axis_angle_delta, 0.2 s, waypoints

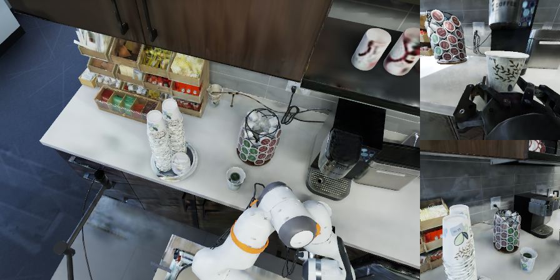R 418 -297 42, 98 19 -7, 19 -98 2, 85. Camera -126 11 1337, 49 19 -85, 36 -93 0

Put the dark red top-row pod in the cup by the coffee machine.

position: -3.8 -0.6 2.2; gripper: 8.6
